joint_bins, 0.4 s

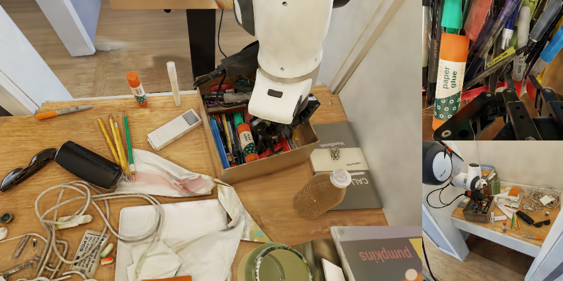R joints 0 41 15 -100 -1 146 -8, 666 193 69, 6 19 -98, -36 92 16, 22. Camera 928 43 553, -45 0 -89, -1 100 0

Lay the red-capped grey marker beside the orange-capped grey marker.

129 131 127 130 128 130 129 65
